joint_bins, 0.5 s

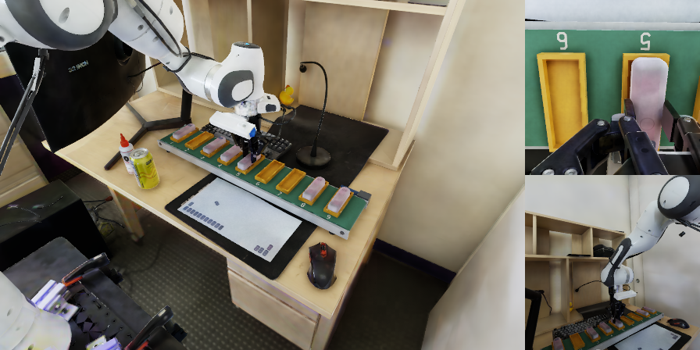R joints 7 40 -7 -96 8 136 -5, 678 14 73, 0 2 -100, 1 100 2, 29. Camera 86 -468 632, 62 45 -64, 58 -81 -1

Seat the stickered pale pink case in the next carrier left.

126 127 130 127 127 129 126 1
